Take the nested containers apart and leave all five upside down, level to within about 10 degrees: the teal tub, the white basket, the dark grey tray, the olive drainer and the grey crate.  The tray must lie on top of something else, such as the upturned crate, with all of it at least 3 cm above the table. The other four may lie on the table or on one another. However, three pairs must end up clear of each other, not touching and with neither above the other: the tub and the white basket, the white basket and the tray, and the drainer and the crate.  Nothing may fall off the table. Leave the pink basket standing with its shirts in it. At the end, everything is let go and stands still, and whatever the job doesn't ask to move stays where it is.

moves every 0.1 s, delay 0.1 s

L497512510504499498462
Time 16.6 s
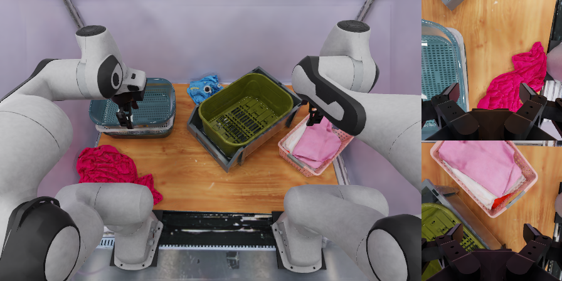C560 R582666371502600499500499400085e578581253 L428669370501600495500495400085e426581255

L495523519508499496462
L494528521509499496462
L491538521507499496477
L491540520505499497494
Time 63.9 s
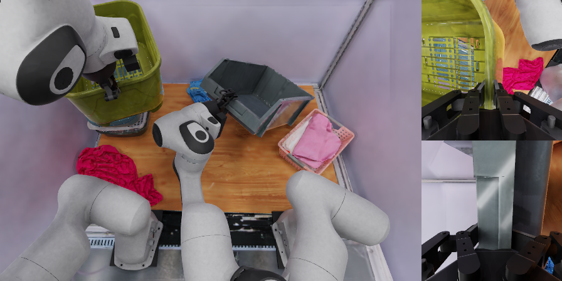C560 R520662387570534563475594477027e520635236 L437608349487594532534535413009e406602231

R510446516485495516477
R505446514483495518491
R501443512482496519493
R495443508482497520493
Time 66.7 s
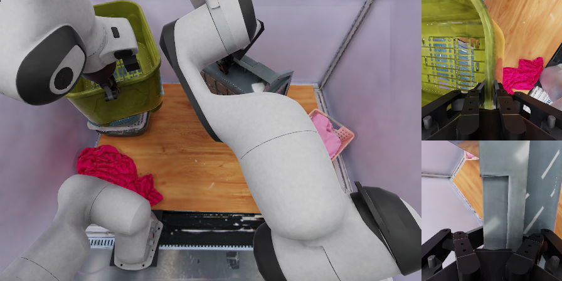C560 R520620388531590531437544436007e540589259 L437608349487594532534534413009e406602231

hold
hold
hold
hold
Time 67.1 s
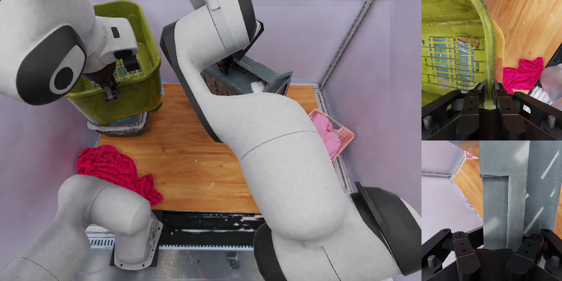C560 R520620389531590531437544436007e541589258 L437608349487594532534534413009e406602231

hold
R502497501499492500493
R503494501498484500493
R505491501496476500493
R506490500495472501493
R506490500495471501493
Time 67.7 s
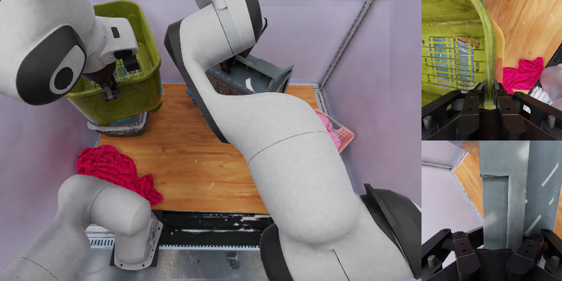C560 R520618389527590534446543428007e544588257 L437608349487594532534534413009e406602231

R505491501495471501493
R504492501496470501493
R503491501496470500493
R503491500496470501493
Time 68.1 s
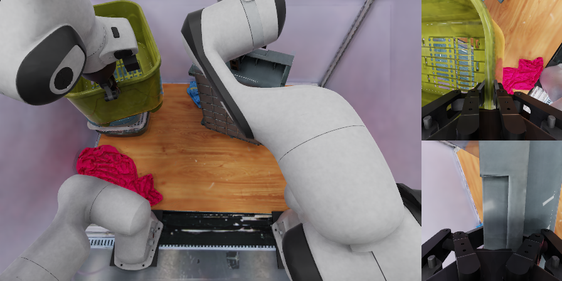C560 R523615390517592536468540414007e551585256 L437608349487594532534534413009e406602231

R502490499496470501493
R500490497496470502493
R499490496496469502493
R497490493497469503493
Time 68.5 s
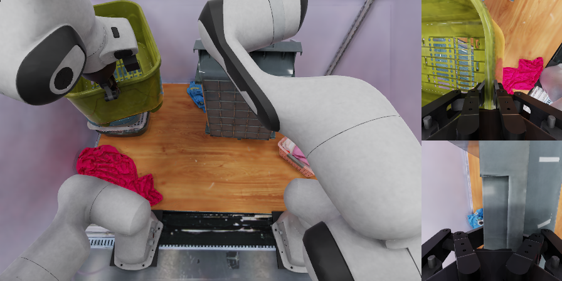C560 R526613390507593535497535406007e559582257 L437608349487594532534534413009e406602231

R495491491497469503493
R494491488497469504493
R493491486497469504493
R493491485497469505493
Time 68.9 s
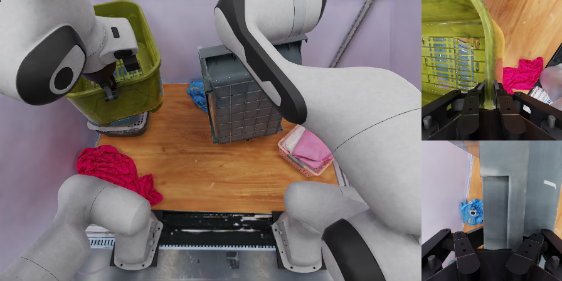C560 R527612389500594533520532408007e564581257 L437608349487594532534534413009e406602231

R493491484497469505493
R493490483496469505493
R493490481495469505493
R492489481495469504493
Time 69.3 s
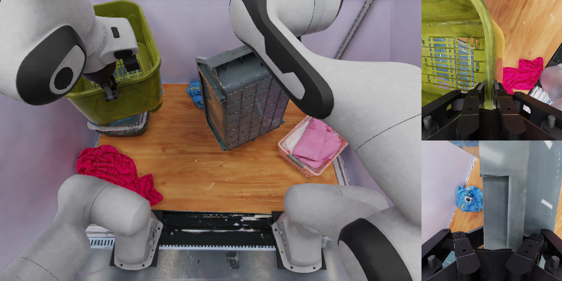C560 R529611387490595529548530418007e570580257 L437608349487594532534534413009e406602231

R491488482496469504493
R490487485496468504493
R489485487496468504493e516495511
R488484489496468504493
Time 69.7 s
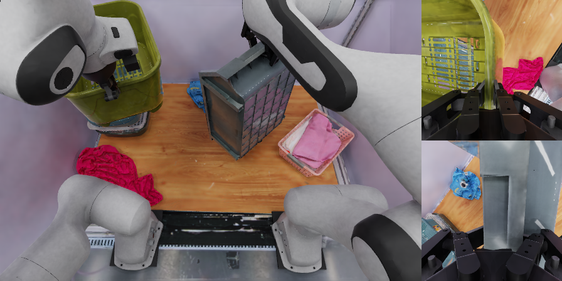C560 R530612384485596522570526433007e574579259 L437608349487594532534534413009e406602231

R487483491496468504493
R487483492497468503493
R488483492497468502493
R489483492498468502493
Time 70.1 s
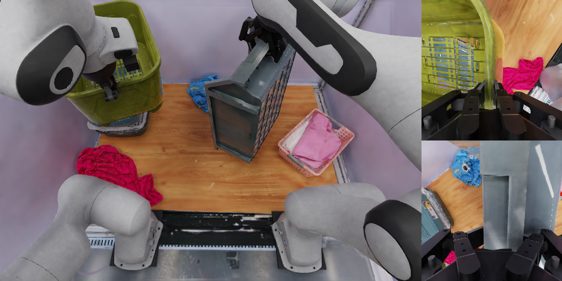C560 R530612384481597515586524455007e578577264 L437608349487594532534534413009e406602231

R490482491498468501493
R491482491498468501493
R492482492498468501493
R492482494498469500493
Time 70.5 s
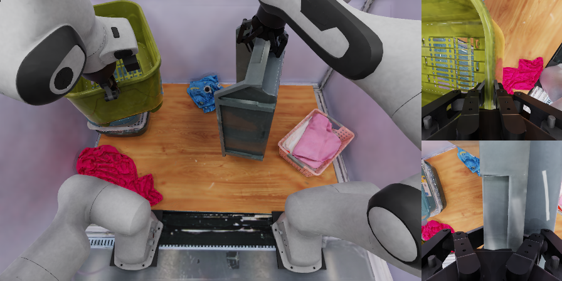C560 R529612384479598508595522478007e579576268 L437608349487594532534534413009e406602231

R493482495499469500493
R494483497499469499493
R494483498499468499493
R495483498500468498493
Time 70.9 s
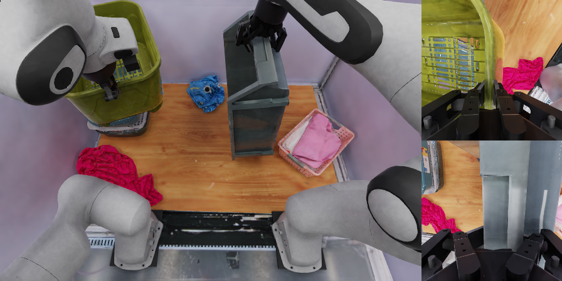C560 R528612385480598502598520505007e580574274 L437608349487594532534534413009e406602231

R494482498500468498493
R495482498500468498493
R495482497500468499493
R495481497499468499493
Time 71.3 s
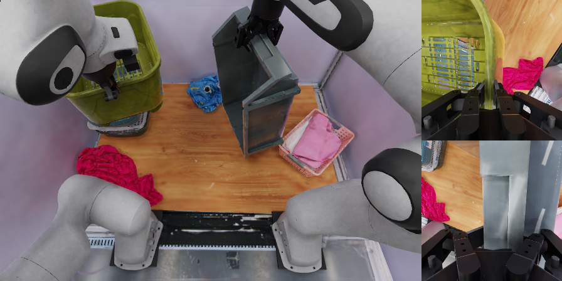C560 R528612387485599496592516536007e579573281 L437608349487594532534534413009e406602231

R496481497499468499493
R496481497499468499493
R496481498500468499493
R496482496500477500493
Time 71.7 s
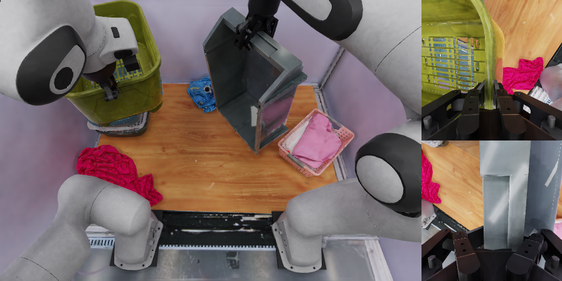C560 R527612389490599492579513560007e578573286 L437608349487594532534534413009e406602231

R497481494500485500493
R498481491499491501493
R499481489499493501493
R500481488499494502493
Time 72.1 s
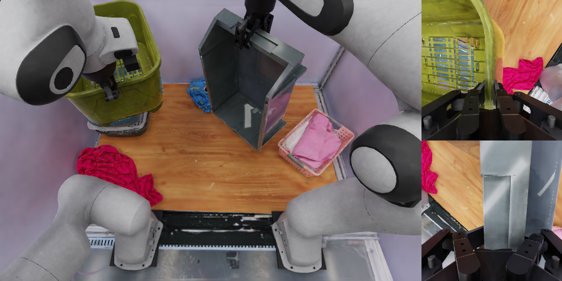C560 R527612391491599491573512567007e577573289 L437608349487594532534534413009e406602231

R499481488499495502493
R499483490500496502493
R499488493500498502493
R498494495
